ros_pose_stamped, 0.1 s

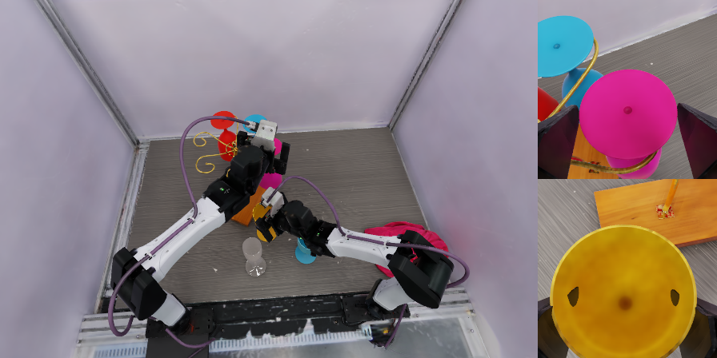R 283 21 128, 59 68 -44, 75 -66 0, 79. L 406 0 339, 91 -37 -19, -38 -92 -3, 88. Camera -96 26 979, 53 -3 -85, -7 -100 -1
right_pose: {position: {x: 0.2831, y: 0.0206, z: 0.1280}, orientation: {x: -0.771, y: -0.352, z: -0.484, w: 0.219}}
right_gripper: {position: 0.0791}
left_pose: {position: {x: 0.4059, y: -0.0004, z: 0.3386}, orientation: {x: 0.756, y: -0.159, z: 0.625, w: 0.113}}
left_gripper: {position: 0.0879}

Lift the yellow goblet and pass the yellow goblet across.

right_pose: {position: {x: 0.2770, y: 0.0154, z: 0.1475}, orientation: {x: -0.778, y: -0.357, z: -0.471, w: 0.212}}
right_gripper: {position: 0.0596}
left_pose: {position: {x: 0.4052, y: -0.0003, z: 0.3703}, orientation: {x: 0.760, y: -0.155, z: 0.621, w: 0.115}}
